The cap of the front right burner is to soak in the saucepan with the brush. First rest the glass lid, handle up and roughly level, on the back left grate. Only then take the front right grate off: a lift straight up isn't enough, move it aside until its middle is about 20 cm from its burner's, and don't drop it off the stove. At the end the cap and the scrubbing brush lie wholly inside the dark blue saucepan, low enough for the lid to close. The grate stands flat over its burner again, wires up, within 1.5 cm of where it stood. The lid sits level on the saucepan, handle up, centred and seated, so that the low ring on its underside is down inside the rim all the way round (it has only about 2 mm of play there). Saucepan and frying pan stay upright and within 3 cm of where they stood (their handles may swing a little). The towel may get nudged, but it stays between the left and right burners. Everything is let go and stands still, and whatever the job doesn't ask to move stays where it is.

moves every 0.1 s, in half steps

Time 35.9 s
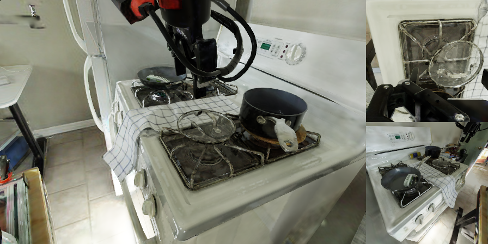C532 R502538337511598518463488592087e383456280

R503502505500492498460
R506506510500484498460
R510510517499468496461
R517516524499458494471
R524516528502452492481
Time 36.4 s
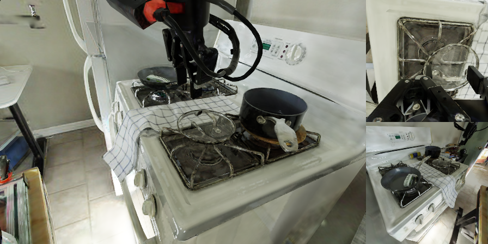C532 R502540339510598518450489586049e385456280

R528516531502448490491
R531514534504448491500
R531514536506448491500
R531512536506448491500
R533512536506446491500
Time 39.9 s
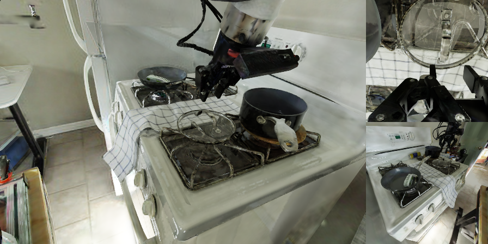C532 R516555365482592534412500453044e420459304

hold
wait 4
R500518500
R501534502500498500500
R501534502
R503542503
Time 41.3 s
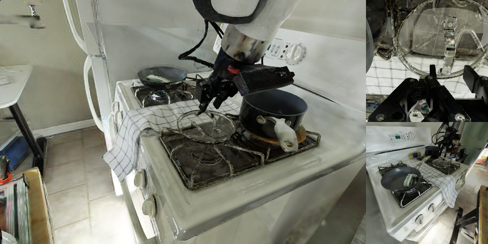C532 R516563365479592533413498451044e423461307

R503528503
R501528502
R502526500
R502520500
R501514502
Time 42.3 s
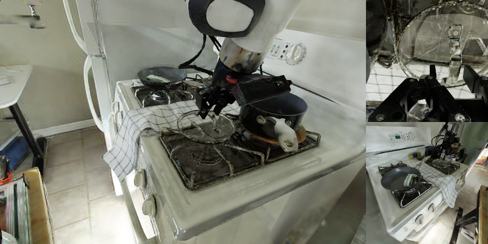C532 R517568365481593533412500452044e424461308

R496494499
R496492499
R496492499
R496496499
hold
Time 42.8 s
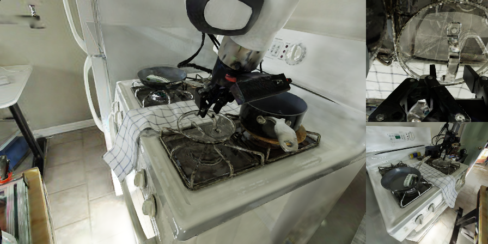C532 R517567365482592534412501452044e423461307

hold
hold
hold
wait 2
R502502499498498500460
R502502499498498500460
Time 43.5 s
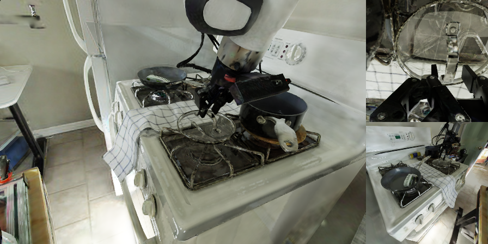C532 R516567365482592534412500452035e423461307

R502502499498498500460
R504502499498498500469
R504502499498500500479
R504502499498500500484
R504502499498500500484
R504502499498500500484
R504502499
R504502499
R504502499
R504502499
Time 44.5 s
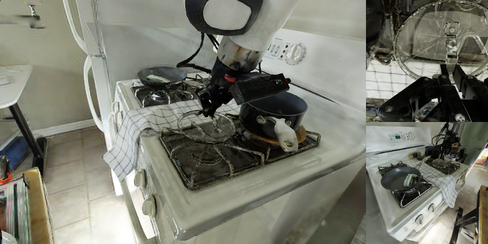C532 R516567365482592533413500451016e423461307

R498482489
R493462478
R491418477500512502490
R487374476501524502490
R483334486505534503490
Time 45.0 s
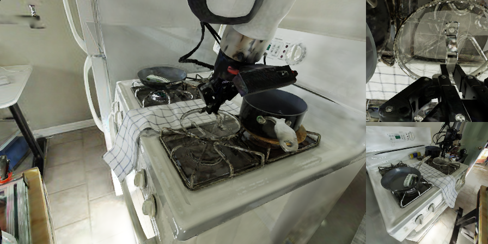C532 R518561363485594531411501455016e421460305

R477356493507528504490
R473352494507532506490
R476374523504536507490
R484384552503544507490
R487414583503540507490
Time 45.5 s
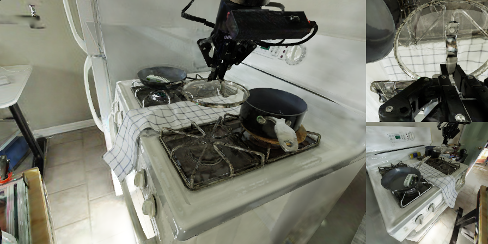C532 R519538365493593536403502475016e414457298

R489444598503536507490
R496468604503532505490
R503482575501526502490
R511488576501526502490
R516490580501528502490
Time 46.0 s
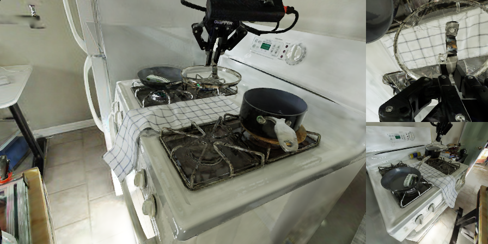C532 R518535381497593537400501491016e414457301

R517488592502530500490
R513486575502524500490
R514488581502524500490
R515490584501526502490
R519490593502530500490
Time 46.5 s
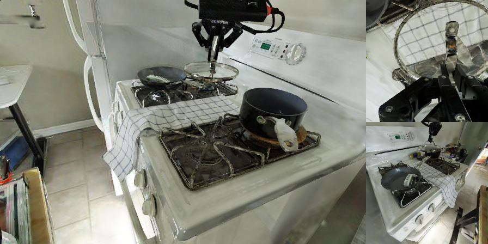C532 R520536395502593537400501505016e417459308

R516490574502524500490
R516494580502524500490
R516496582502526500490
R519496593502530500490
R515494575502524500490
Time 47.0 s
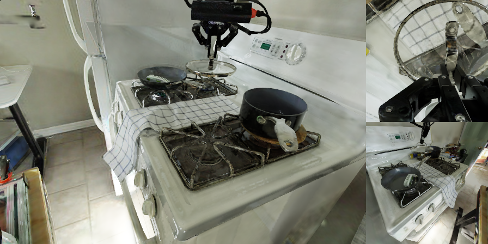C532 R522538410507593536402501518016e421462315

R516496580502524500490
R520496583502526500490
R521496593502530500490
R517494576502524500490
R518496582502524500490
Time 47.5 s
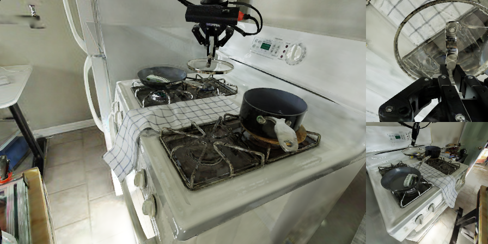C532 R524540423512593534405501531016e424467324

R519496587502526500490
R523496596502530499490
R519494578502524499490
R519496585502524499490
R521496587502526499490
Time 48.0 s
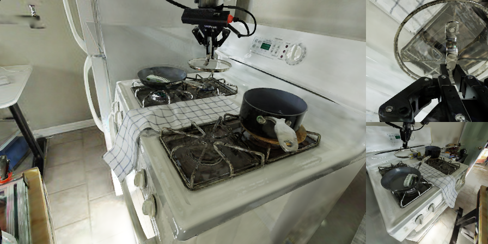C532 R526543437516593533410501543016e428474333

R523496596502530499490
R519494576502524500490
R517504578500524500490
R517512578500524502490
R518514582500526502490
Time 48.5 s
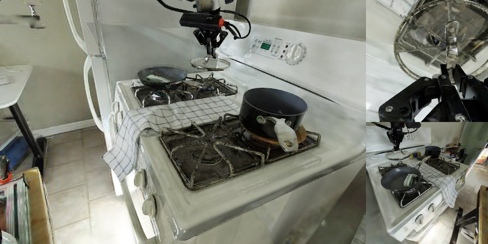C532 R529546451521592532416500555016e431483343

R515536569498522500490
R510554552498516500490
R507560532498512500490
R508554518498510500490
R507540512500508498490
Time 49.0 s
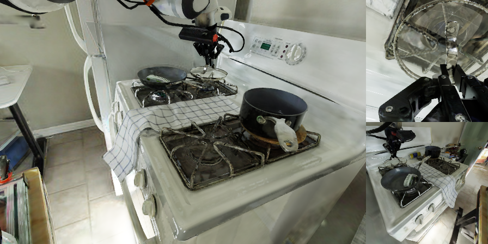C532 R530559459522593529420500560016e435494350

R506526508501506496490
R504516507503506497490
R501510504502506499490
R498502501
R496502501
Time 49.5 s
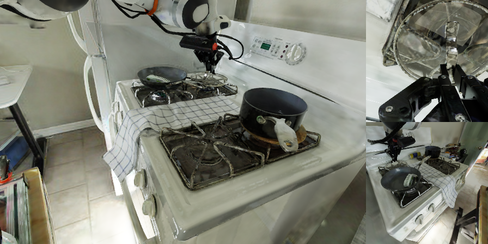C532 R531565459523593529421501561016e435497351

R496502501
R496504501
R494506501
R492508498
R490508498
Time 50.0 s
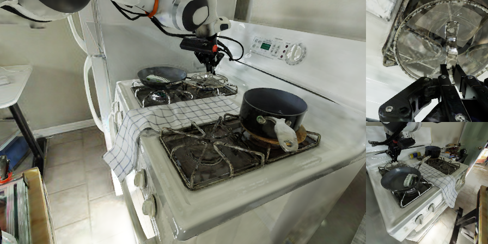C532 R532566460524593529421501561016e435497351

R490506498
R490506498
R490506498
R490506498
R490506498
R489506495
R489506495
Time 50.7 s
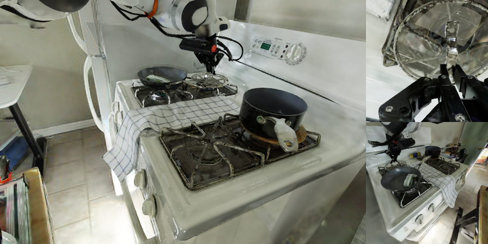C532 R532566460525592530422501562016e435497352

R489506493
R491506494
R491506496
R493506496
R493506496
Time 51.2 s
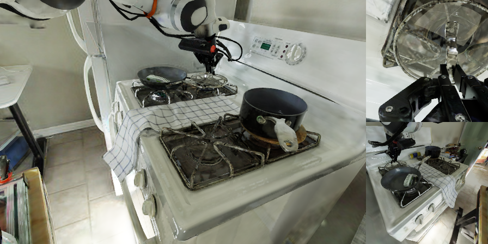C532 R531566460525592530422501563016e434496352

R495506497
R495506497
R497506497
R497506497
R497506497
R497506497
R497506497
R497506497
R497506497
R497506497
R497506497498498501529
R497506497498498501529
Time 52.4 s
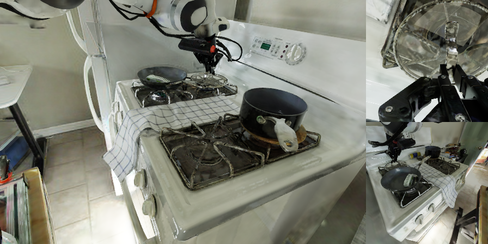C532 R531568459524593529422500563021e434496351

R497506497498498501528
R505488503500498498519
R510476509503498497510
R512474509
R513478507
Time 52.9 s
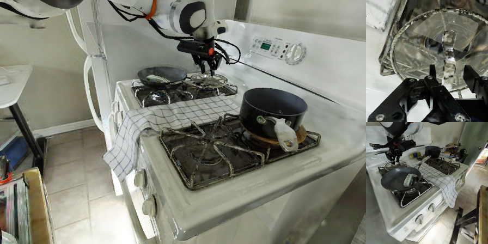C532 R530569459523593529422500563045e434496352

R511484505
R508494500
R504500499
R502504500
R500506502
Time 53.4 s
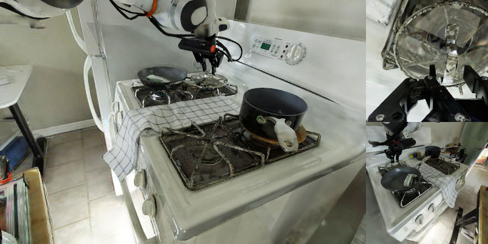C532 R531567459523593529422500563045e434495351

R500478502
R500450500
R496426464496502501500
R493412424493504504500
R489422397490506506500
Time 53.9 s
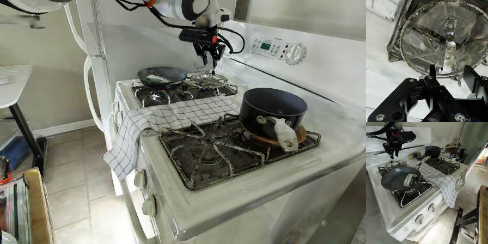C532 R531557456522593528422500563045e434492349

R485438381488506507500
R477458380488506509500
R475478404490504508500
R473490403490504506540
R474496399490504506540
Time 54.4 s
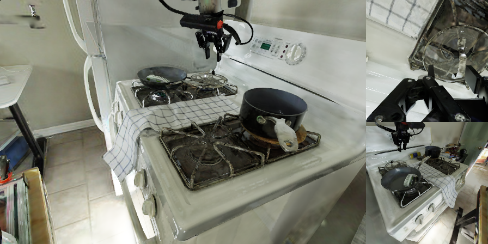C532 R530549440519596523424499565053e431481341

R475496389488504506539
R475496406490504506530
R474496401490504506520
R472500399490504506511
R475504389490504506500
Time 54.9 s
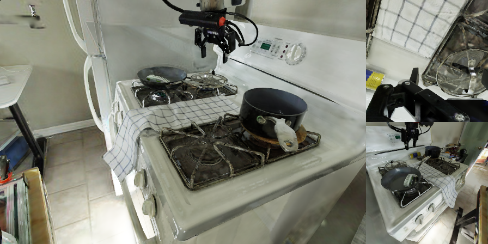C532 R528548425515597517426500567087e428474334

R477504406493502504500
R476504402493502504500
R474504399492504506500
R475504389490504506500
R476504408493504504500
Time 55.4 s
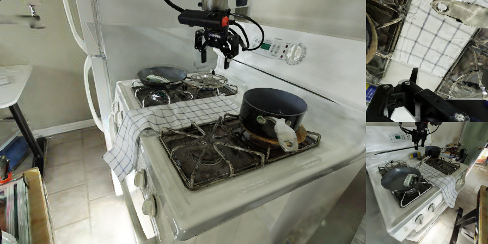C532 R527549409511599512427500568087e425468326

R477502406493504504500
R474504401493504504500
R474504393492504506500
R478502411495502505500
R479502407495502505500
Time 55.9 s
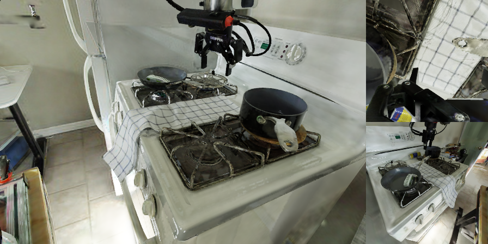C532 R525549394507599508428500570087e422464319

R477502404493504504500
R476504394492504506500
R477504413493504504500
R478506411495504505500
R478510409495504503500
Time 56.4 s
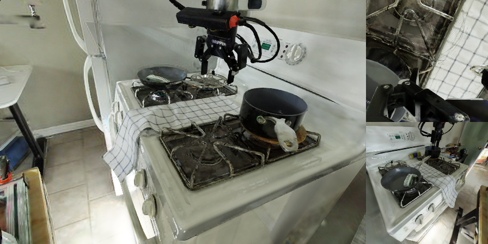C532 R523550379503600503430500572087e420461313

R477514398493504504500
R478512417495502503500
R480524419
R479538421498500501500
R480550419
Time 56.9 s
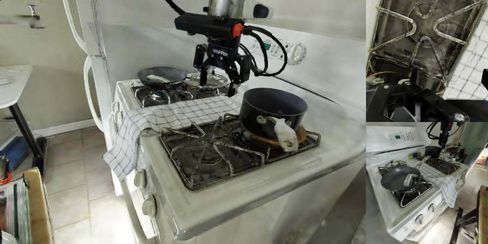C532 R520554364499600500431499572087e418459307

R486542437
R491542449
R493540459502502492500
R494540464502502492500
R496538466502500492500
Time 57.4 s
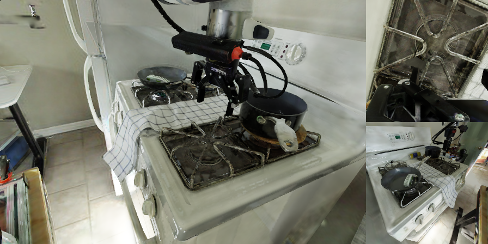C532 R519562356497600499431499573087e417459305

R497532470502500492500
R500522475502500492500
R499516479504500493500
R500514482504500493500
R500514482504500493500
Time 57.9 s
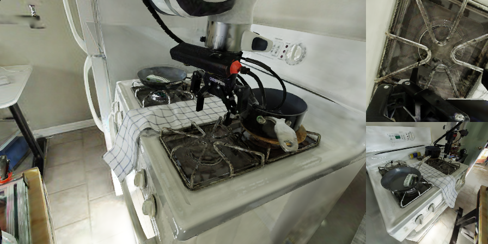C532 R518566353497600499431499573087e417459304

R500514482504500493500
R500516482504500493500
R500512484504500493500
R499506487504502493500
R500502490504502493500
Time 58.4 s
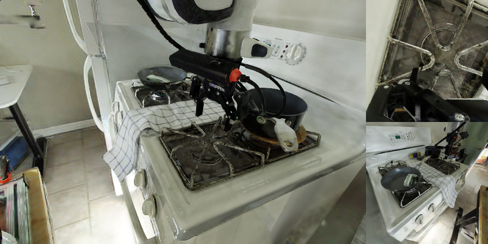C532 R518568351497600499431499572087e417458304

R502500492504502493500
R501500494504500493500
R501500494502500492500
R499500494
R497498495
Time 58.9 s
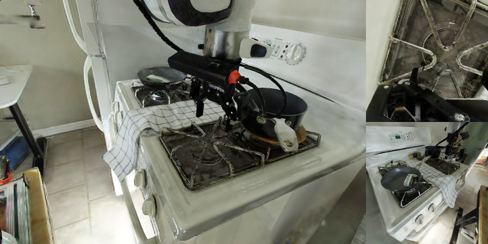C532 R518569350500600500431500572087e417458303

hold
hold
hold
hold
R501502502
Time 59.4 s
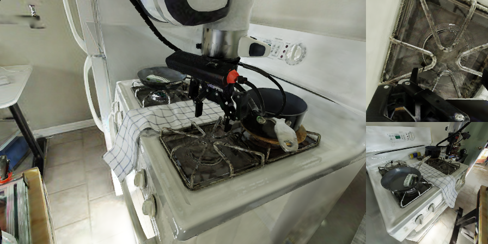C532 R518568350501600500431501572087e416458301

hold
R504502501
R504502501
R504502499
R504502499
R502524500
R502542500
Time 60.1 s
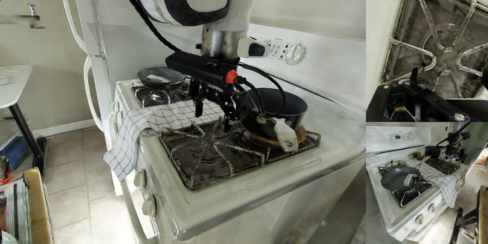C532 R518569350501600500431501573087e416458302

R500544502
R500550502
R499546504
R501540504
R499536506
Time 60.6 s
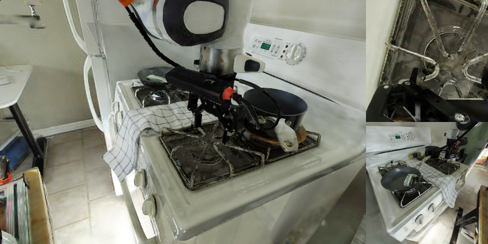C532 R518577349502600498431503572087e418459305

R499528506
R498524508505500503500
R498522508505500503500
R500522508505500503500
R501524506
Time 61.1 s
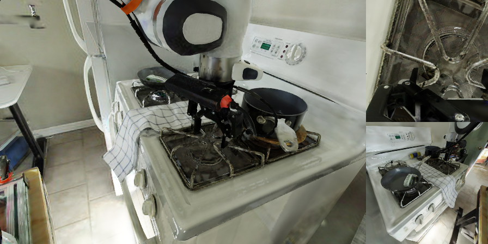C532 R518580349501600498432503573087e419459306

R501522506
R501516506
R501512506505498503500
R499506506506496501500
R501504506506496501500
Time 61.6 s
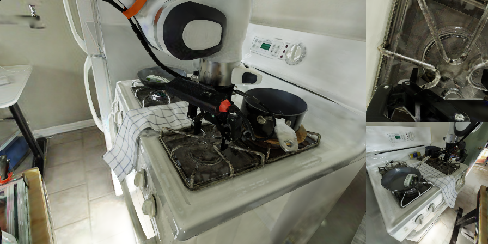C532 R518582349501600498433503574087e420460307

R499504504506496501500
R499504504505496503500
R500504502
hold
hold
